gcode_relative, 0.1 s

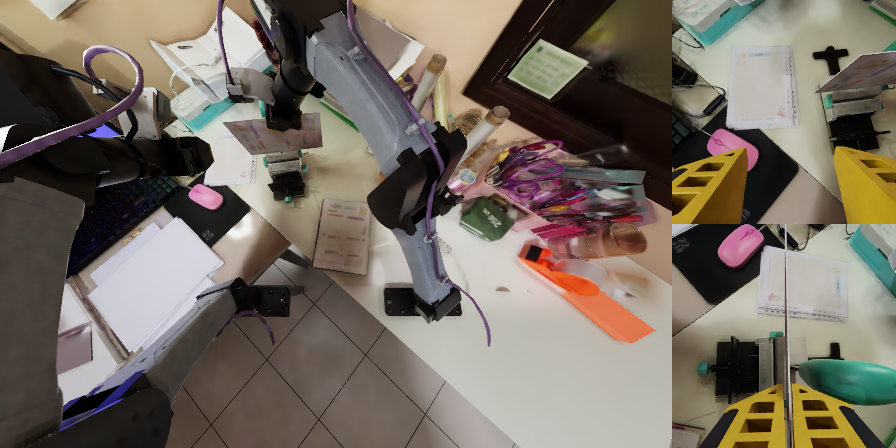R 400 150 214, 8 60 -80, 97 13 20, 1. L 303 302 235, 67 1 -74, 3 -100 1, 55. Camera 51 -2 561, 29 0 -96, 0 -100 0

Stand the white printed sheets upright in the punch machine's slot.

T1 G91 G1 X0.0 Y-0.1 Z0.7 A0.1 B0.0 C-0.1 S0.0
T2 G91 G1 X0.0 Y0.0 Z0.0 A0.0 B0.0 C0.0 S54.8
